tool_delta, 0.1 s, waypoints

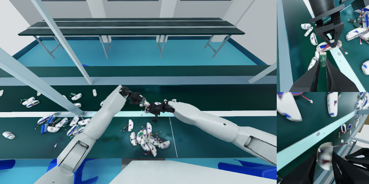R 83 700 306, -64 75 18, -72 -66 19, 38. L 28 652 357, 63 77 -2, -42 32 -85, 17. Base. Head 0 54. Camera 791, 0 81 58, 100 0 0

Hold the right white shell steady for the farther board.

R519471473493501500462 L539502516494500515498 B500500501 E500501
